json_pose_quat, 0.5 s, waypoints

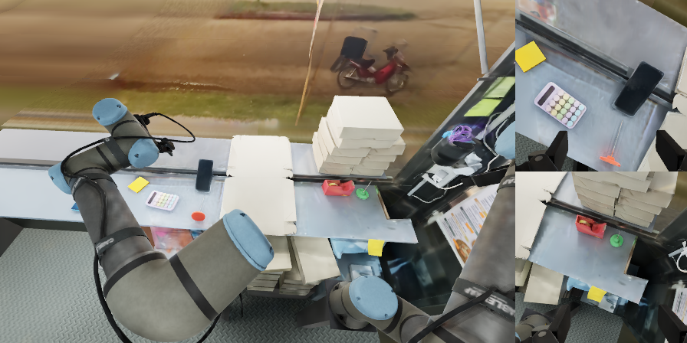R 244 -518 512, 38 12 -92, 36 -93 3, 87. L 412 460 336, 34 3 -94, 44 -89 13, 88. Camera -116 40 948, 62 4 -78, 6 -100 0
{"right": {"position": [0.244, -0.518, 0.512], "rotation": [0.024, -0.962, -0.184, -0.202], "gripper": 0.087}, "left": {"position": [0.412, 0.460, 0.336], "rotation": [0.028, 0.956, 0.236, 0.170], "gripper": 0.088}}

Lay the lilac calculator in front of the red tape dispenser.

{"right": {"position": [0.244, -0.518, 0.511], "rotation": [0.025, -0.962, -0.183, -0.202]}, "left": {"position": [0.421, 0.545, 0.167], "rotation": [0.023, 0.853, 0.518, 0.058]}}
